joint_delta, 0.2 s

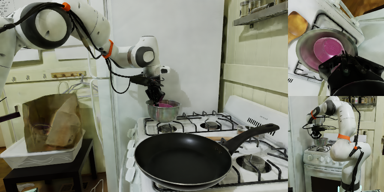R joints 12 25 12 -90 -5 124 11, 664 275 91, 14 8 -99, -23 97 5, 4. Camera 245 -503 336, 40 89 -21, 91 -42 -4

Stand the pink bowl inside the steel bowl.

R505498490498473501523496
